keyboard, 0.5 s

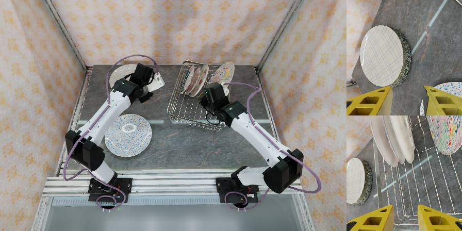R 158 738 497, -15 68 71, 75 55 -37, 21. L -120 722 543, 5 77 63, 50 53 -69, 29. Camera 971, 1 87 49, 100 -2 0

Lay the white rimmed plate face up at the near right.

R> d70 r28 w39 i3 e5 l10
